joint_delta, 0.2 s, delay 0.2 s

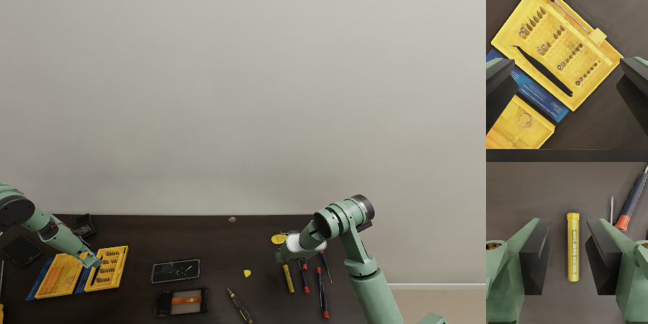R joints 120 -105 -97 -104 -7 112 18, 496 -148 114, 33 4 -94, 10 -100 -1, 25. L joints 72 75 -89 -112 -33 112 9, 497 467 119, 17 -13 -98, -64 -77 0, 67. Torso joints 653. Base. Camera 100 2 793, 80 0 -61, 0 -100 1

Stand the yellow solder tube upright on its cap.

R487502489492497483506499 L497497500504499503500503 B500500500
